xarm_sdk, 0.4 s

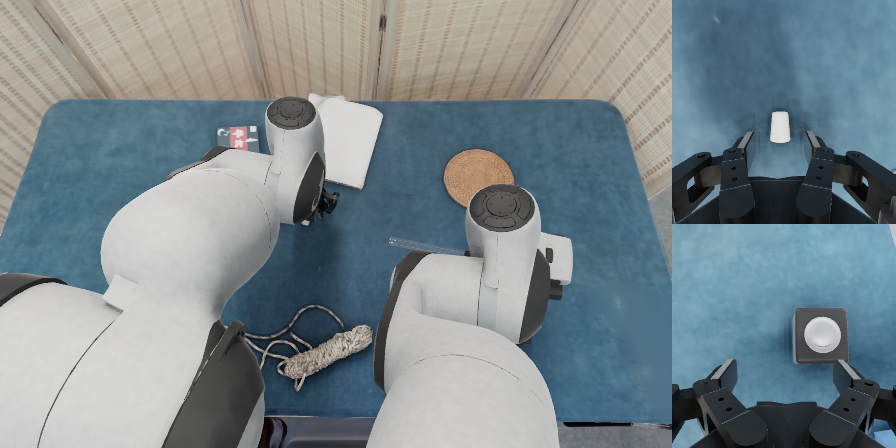R 424 -289 108, -5 -34 -94, -99 16 -1, 85. L 601 79 33, -1 0 -100, 21 98 0, 44. Camera 230 -7 857, 38 3 -92, 5 -100 -1
right.set_servo_cartesian([423.9, -289.0, 108.4, -179.7, -19.8, -99.6])
right.set_gripper_position(846)
left.set_servo_cartesian([600.8, 79.2, 32.7, 180.0, -0.3, 167.6])
left.set_gripper_position(443)

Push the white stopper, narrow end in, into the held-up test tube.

right.set_servo_cartesian([471.6, -266.5, 106.1, -180.1, -9.6, -99.3])
right.set_gripper_position(446)
left.set_servo_cartesian([601.1, 79.6, 21.4, 180.0, -0.1, 167.8])
left.set_gripper_position(445)
